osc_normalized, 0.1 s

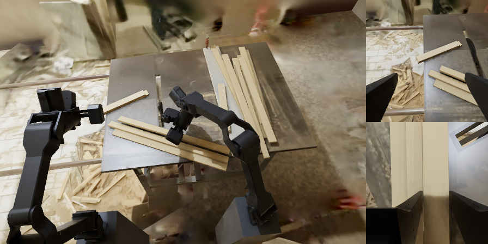R 357 -20 42, -2 38 -93, 88 -44 -20, 30. L 349 294 277, 76 0 -65, -1 -100 0, 86. Camera -139 -27 900, 54 -3 -84, -10 -99 -2

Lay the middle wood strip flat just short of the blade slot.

[0.007, 0.010, 0.026, -0.005, -0.022, 0.004, 0.54, 0.000, 0.000, 0.000, 0.000, 0.000, 0.000, -1.00]
